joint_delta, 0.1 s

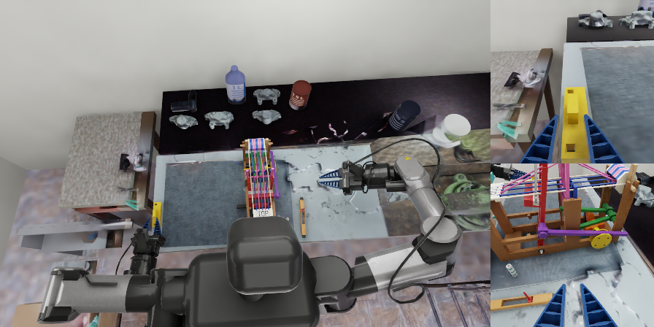R joints -76 -102 96 -84 4 -72 -24, 348 -294 151, 15 85 -50, 98 -18 0, 15. L joints -12 95 -96 -128 99 -80 124, 260 377 32, 96 -1 -27, -1 -100 0, 26. Camera 21 -1 1133, 39 -1 -92, -6 -100 -2

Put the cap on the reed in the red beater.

R500500500500500500500499 L479486516515526523500499
